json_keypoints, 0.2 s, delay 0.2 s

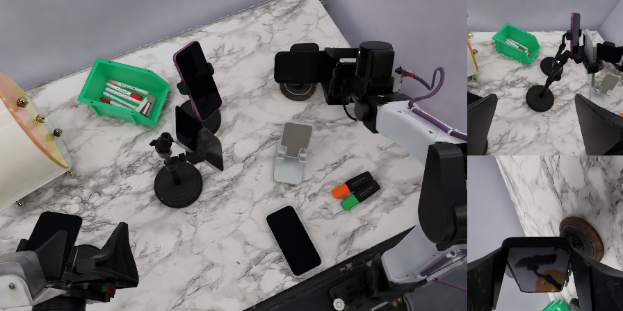R 474 -435 97, 71 -31 -63, -57 25 -78, 76. L 264 129 340, 92 -36 -13, -32 -91 26, 90. Camera 121 -16 853, 30 -15 -94, -41 -91 1
{"right": {"points": [388.5, -397.0, 171.8, 501.8, -446.6, 134.2, 446.6, -422.8, 59.3]}, "left": {"points": [153.6, 173.2, 355.9, 246.4, 79.1, 354.0, 282.1, 179.7, 325.6]}}

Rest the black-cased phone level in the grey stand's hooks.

{"right": {"points": [384.4, -396.4, 161.9, 499.8, -447.3, 122.9, 432.0, -419.5, 41.0]}}
